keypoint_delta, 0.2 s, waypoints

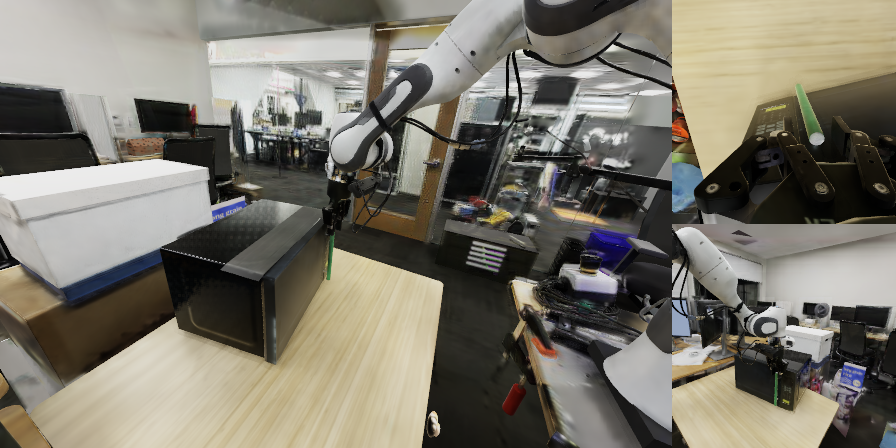R 22 328 713, -3 100 2, -50 0 -86, 43. Camera 561, 3 40 92, 100 -8 0

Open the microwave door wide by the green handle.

R495514505493499496503501516
